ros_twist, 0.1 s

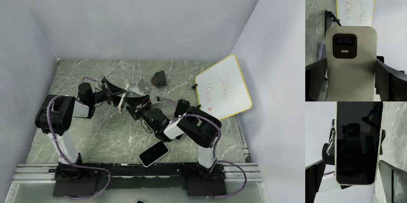R 303 72 156, 79 62 -1, 1 -3 -100, 87. L 359 97 147, 43 -90 -6, 2 -5 100, 76. Camera -172 -12 954, 52 -4 -85, -1 -100 4

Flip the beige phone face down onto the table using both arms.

right_twist: {linear: {x: -0.037, y: -0.108, z: -0.037}, angular: {x: -0.74, y: -0.37, z: 0.31}}
right_gripper: {position: 0.087}
left_twist: {linear: {x: -0.024, y: 0.045, z: -0.043}, angular: {x: 0.60, y: -0.07, z: 0.16}}
left_gripper: {position: 0.060}
